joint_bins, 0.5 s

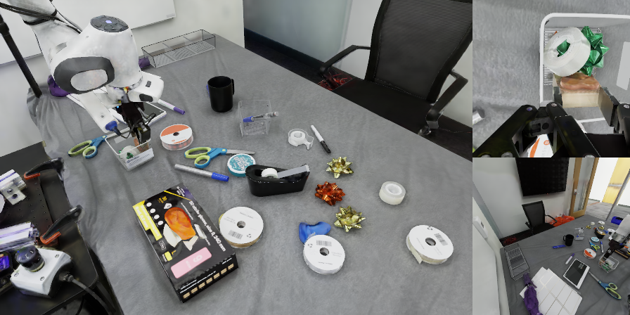R joints -50 20 43 -151 -5 164 -8, 417 20 72, -1 21 -98, -6 98 21, 43. Camera 265 -724 608, 40 62 -67, 81 -58 -5

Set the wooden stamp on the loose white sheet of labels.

164 122 101 128 112 132 152 171
